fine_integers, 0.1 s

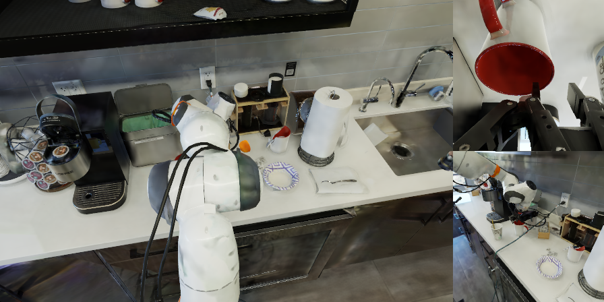R 630 64 140, -2 50 -86, -100 -4 0, 35. Camera -137 -14 1008, 68 -8 -73, -13 -99 -1
62963,6386,13963,-19723,18856,5314,3505

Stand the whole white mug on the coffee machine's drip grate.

62860,6411,12956,-19719,18844,5305,3515
